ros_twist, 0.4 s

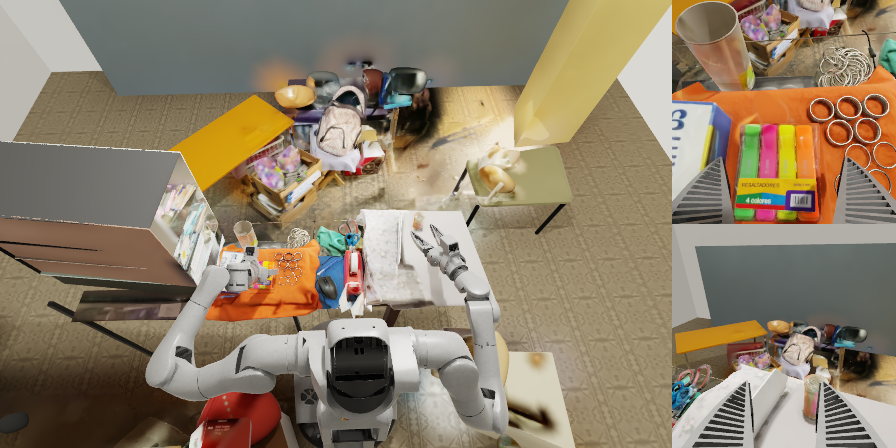R 492 -288 245, 88 29 -37, 31 -95 0, 71. L 418 331 100, 45 -2 -89, -7 -100 -1, 119. Camera -189 46 1441, 52 -1 -86, -3 -100 -1

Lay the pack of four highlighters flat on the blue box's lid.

right_twist: {linear: {x: 0.000, y: 0.000, z: 0.000}, angular: {x: 0.00, y: 0.00, z: 0.00}}
right_gripper: {position: 0.073}
left_twist: {linear: {x: 0.005, y: 0.002, z: -0.071}, angular: {x: 0.02, y: 0.00, z: -0.02}}
left_gripper: {position: 0.117}
